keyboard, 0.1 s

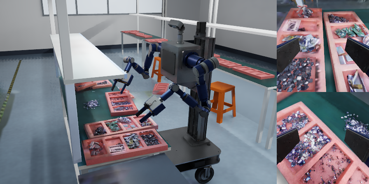R -182 722 2012, -41 75 -52, -85 -11 51, 86. L 8 720 1482, -77 60 -22, -28 -1 96, 86. Camera 857, 0 34 94, 100 0 0

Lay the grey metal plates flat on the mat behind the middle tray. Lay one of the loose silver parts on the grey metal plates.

R> d2 s5 q2 l1 L> a5 w6 l1
